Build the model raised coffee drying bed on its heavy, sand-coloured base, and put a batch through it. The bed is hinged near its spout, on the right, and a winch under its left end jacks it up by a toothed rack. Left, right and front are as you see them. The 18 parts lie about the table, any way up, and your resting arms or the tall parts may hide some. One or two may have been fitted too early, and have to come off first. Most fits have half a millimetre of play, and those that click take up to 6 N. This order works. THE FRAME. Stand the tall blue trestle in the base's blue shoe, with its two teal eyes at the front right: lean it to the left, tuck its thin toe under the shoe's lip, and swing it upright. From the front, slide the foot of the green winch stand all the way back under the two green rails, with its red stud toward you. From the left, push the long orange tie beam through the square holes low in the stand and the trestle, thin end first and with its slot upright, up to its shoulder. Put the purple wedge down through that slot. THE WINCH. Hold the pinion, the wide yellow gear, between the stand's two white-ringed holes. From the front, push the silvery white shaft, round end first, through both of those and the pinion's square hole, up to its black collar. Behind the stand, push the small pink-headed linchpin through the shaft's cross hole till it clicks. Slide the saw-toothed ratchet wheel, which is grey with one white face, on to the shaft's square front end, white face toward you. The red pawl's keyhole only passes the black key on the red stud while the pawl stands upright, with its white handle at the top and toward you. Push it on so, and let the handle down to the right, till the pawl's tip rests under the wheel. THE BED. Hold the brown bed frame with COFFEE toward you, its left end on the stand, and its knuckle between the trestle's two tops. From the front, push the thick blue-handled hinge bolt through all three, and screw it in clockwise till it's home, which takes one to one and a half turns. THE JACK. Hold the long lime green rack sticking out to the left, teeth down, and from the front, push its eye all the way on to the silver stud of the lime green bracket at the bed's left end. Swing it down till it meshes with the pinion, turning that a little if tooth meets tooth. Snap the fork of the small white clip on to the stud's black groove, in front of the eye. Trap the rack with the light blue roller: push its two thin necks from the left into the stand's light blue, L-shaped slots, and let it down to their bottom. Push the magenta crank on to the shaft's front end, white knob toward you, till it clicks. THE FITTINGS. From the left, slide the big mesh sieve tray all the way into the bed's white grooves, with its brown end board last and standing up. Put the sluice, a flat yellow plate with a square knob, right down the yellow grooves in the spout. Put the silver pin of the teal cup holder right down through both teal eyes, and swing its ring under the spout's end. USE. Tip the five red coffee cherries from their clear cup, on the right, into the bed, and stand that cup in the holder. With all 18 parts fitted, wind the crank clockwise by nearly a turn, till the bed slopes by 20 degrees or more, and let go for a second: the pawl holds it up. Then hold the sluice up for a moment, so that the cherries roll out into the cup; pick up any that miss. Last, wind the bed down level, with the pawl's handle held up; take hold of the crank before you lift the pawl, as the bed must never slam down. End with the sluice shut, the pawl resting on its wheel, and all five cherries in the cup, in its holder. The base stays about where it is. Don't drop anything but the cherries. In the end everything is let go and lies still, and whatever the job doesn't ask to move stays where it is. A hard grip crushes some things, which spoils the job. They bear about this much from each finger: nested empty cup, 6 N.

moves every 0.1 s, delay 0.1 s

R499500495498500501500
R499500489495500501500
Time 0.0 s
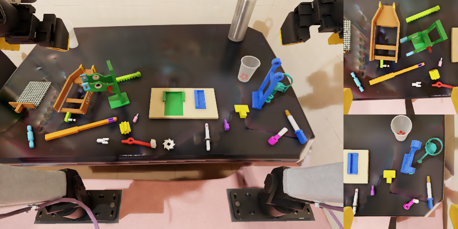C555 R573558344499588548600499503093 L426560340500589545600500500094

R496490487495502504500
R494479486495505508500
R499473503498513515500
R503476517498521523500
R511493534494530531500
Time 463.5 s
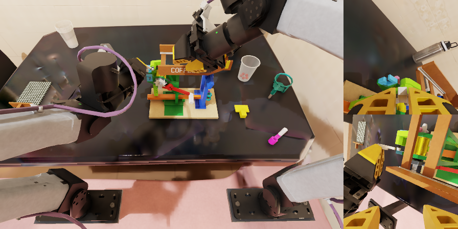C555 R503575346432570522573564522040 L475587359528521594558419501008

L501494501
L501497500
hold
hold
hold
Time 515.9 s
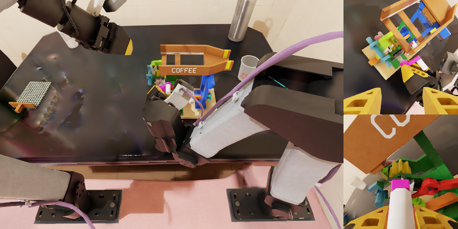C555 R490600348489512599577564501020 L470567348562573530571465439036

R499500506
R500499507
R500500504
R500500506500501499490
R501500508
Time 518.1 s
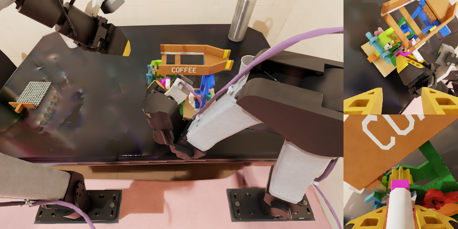C555 R490600353491512599577564499037 L467566348561574529573463443030

R501499493 L465493518494481506500
R502498486500501500500 L457508523489474507500
R505498480500503500500 L452517526487470509500
R507499471499502499500 L443524527485464510500
R508499464499501498500 L436526530486460511500
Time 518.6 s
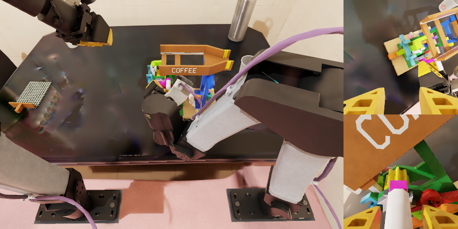C555 R490602350492512599578562499037 L453570357548580535587460471030

R510493462499502497500 L426528531487456511500
R512488464499504497500 L421529532488454511500
R513478471499506497535 L416529527489453512500
R514471477499507496535 L414528523489453512500
R512458490500510498518 L413526516490452513500
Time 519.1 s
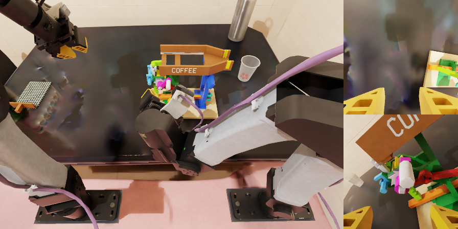C555 R492597339492514599581559498071 L426585365522591535590467529030

R508444499501511501500 L411525512491452514500
R507444506500509500500 L411526504492452514500
R510452509499507497500 L410525499493452515500
R513466516496505489500 L409525492493451516500
R514475521492503482500 L410525487493451516500
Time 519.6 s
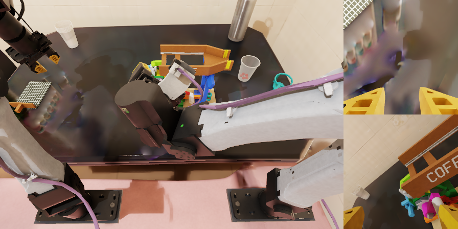C555 R491577343501513599579561491072 L395599366495596526561482577030

R514482530487498475500 L414524482493454516500
R514487536482493469500 L417523479494457516500
R522497544475489464500 L426520480495464516500
R527505549470486461500 L434519482496469516500
R535518548464483462500 L448519487497478514500
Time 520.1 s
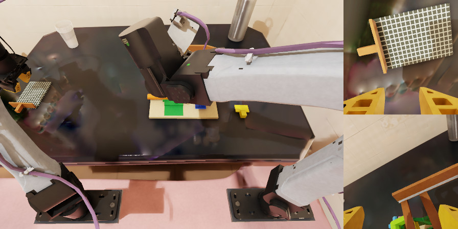C555 R500567364509529595592534481072 L369613357477597510518494598030

R539529543460480463500 L458520491497485511500
R546536532457476469500 L471518492496490509500
R550536524455474475500 L481519490494493506500
R555535510455472483500 L488512490494496505500
R557532501456472490500 L491507490494497505500
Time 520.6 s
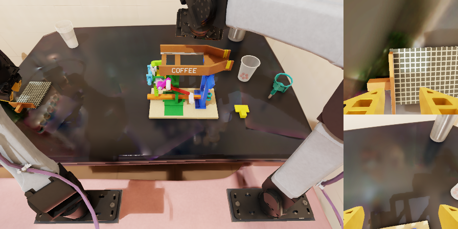C555 R525575387511566574599494491072 L361620356473596507507494600030

R558529489459474498500 L491503491494497505500
R556523483463477504500 L492502491494497505500
R548519475468481509500 L492503491494497505500
R540515470473484512500 L492502491494497505500
R527513466477488513500 L493502492495497505500
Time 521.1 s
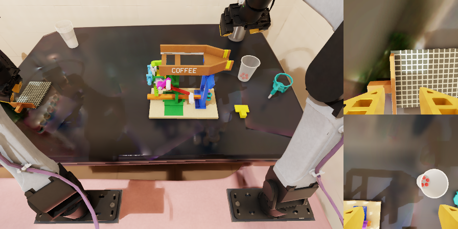C555 R556582388500590544600495508072 L360621356471596506506496600030

R519510467481491513500 L494501493496498504500
R509509468484494511500 L496500495497499503500
R504508469486496510500 L499500497
R496506476489497507500
R491504482492497506500
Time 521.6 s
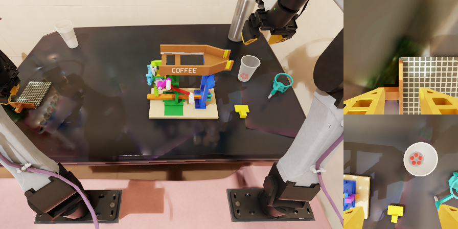C555 R566585381490595530599507511072 L358621354467595502504500600030

R488502487494497505500 L502501500
R488502489495497504500 L502501501
R489501490495498503500
R490501490495498503500
R491501492496498503500
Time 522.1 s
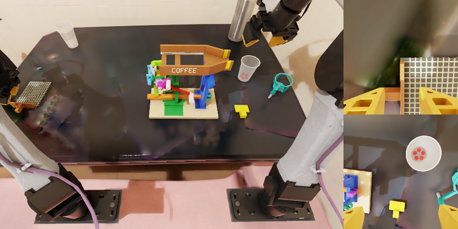C555 R565585379488596527599509512072 L358621354468595501504500600030

R494500495498499502500
R496499498
R498498500
R498498500
R498498501
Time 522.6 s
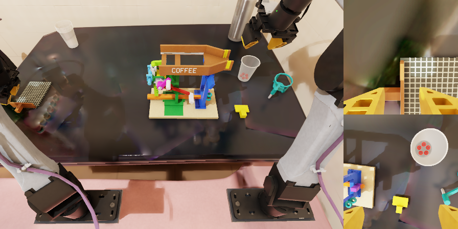C555 R565585377486596524599512512072 L358621354468595501504500600030

hold
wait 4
R504504494498502500500
R508508488495504500500
R508515480492508497500
R506522473489510495500
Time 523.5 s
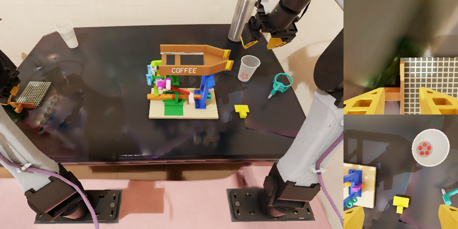C555 R564587377485596523599512512072 L358621354468595501504500600030

R503531463488512492500
R500531459490511489500
R498532462494509489500
R500532472498508489500
R504536484501507490500
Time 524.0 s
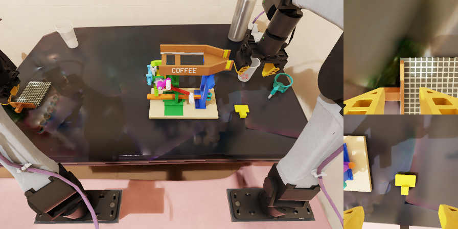C555 R561603360493600503600507502072 L358621354468595501504500600030

R506540492503505491500
R507541495504504493500
R508540495503503494500
R508530494503503495500
R508522494502503495500
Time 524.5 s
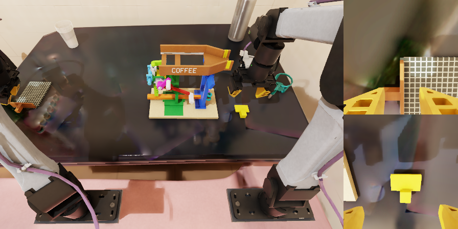C555 R560619354496600499600504500072 L359621354468595501504500600030

R507513496501502495500
R507507498502502495500
R507505498501502495500
R507505497501502496500
R507505495500502496500
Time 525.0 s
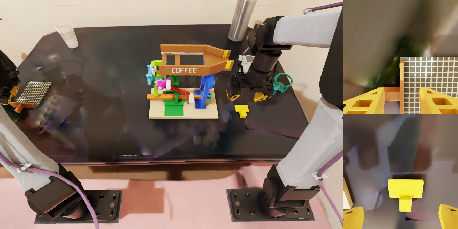C555 R560621354497600500600503499072 L359621354468595501504500600030

R507505495500502496500
R506503496500502496500
R505500499501501497500
R503498501
R502497500
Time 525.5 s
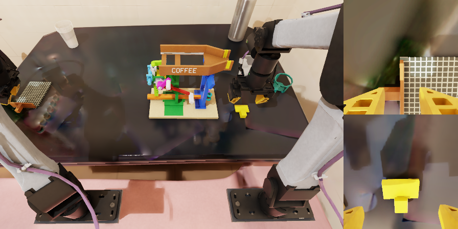C555 R562623353501600499600499498072 L359621354468595501504500600030

R501497500
R500497500
R500497500
hold
hold
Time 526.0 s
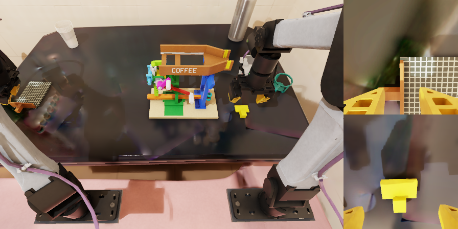C555 R562623353501600500600499498072 L359621354468595501504500600030

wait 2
R499504505502500501500 L496502503502500501500
R498507510505500502500 L493505506503501502500
R498519509504500502500 L491516506503501502500
R498528505503500502500 L490526504
R497531499499500502500 L492530499500501500500
R497531496497500502500 L493528496499501499500
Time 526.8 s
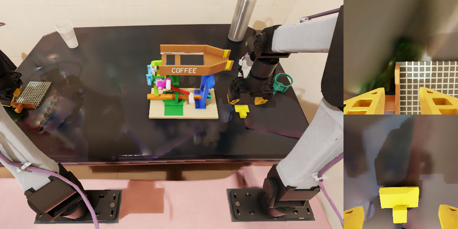C555 R562628353501600504600499498072 L358627354468595502504499600030

R497524498497500502500 L493515499
R497519499497500502500 L494506501
R497514500497500502500 L495501502
R497513500497500502500 L496501501
R497513499497500502500 L497501501
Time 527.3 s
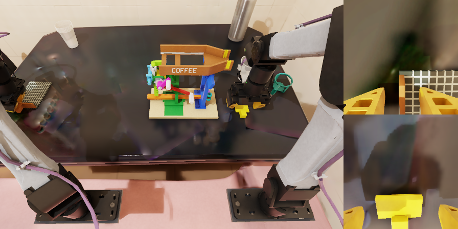C555 R562630353501600504600499498072 L357631354469595501504500600030

R497512499497500502500 L497501500
R497510499497500502500 L497501500
R498506499 L498500499
R498502500
hold
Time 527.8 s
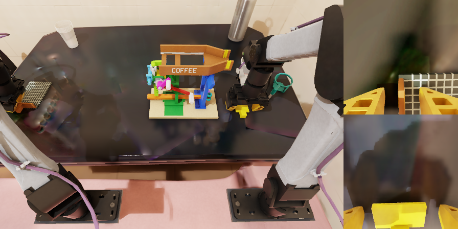C555 R562634353501600501600499498072 L356632354468595502505499600030

hold
hold
hold
hold
hold
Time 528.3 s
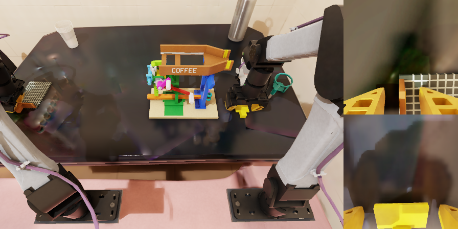C555 R562634353500600501600500498072 L356632354468595502505500600030

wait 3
R501499501500500500460 L500499500500500500471
R501499501500500500460 L500499501500500500471
R500499501500500500460 L500499500500500500489
R500499501500499500460
R500499501500499500460
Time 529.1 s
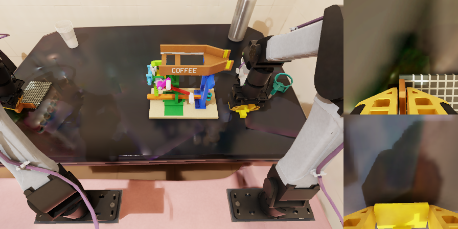C555 R562634353500600501600500498047 L356632354468595502505499600005

R500499501500500500460
R500497496498500500490 L502497497498500499496
R500495491496500500490 L505496494497500498496
R500485491496499500490 L504486495497500498496
R500476492497499500490 L503476497
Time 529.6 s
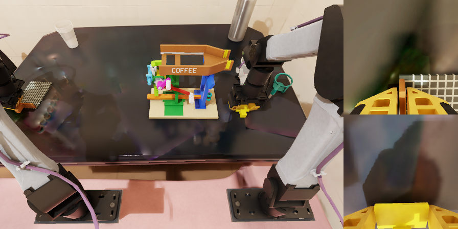C555 R562633353500600499600500498047 L356632354469595502505500600005

R500473497500500500490 L501470499499500500496
R500472500502500500490 L497467504502500502496
R500477498 L496471505503500503496
R500481498 L496473505503500503496
R500485496 L496475505503500503496
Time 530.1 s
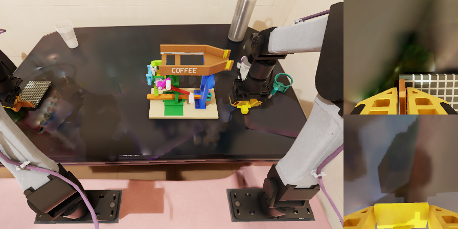C555 R562628354500600500600500498047 L357629353471596499505502600005

R500487496 L496476505503500503496
R500487496 L496477505504500504496
R500487497 L496477505504500504496
R500488498 L497479505503500503496
R500492498 L497484504502500503496
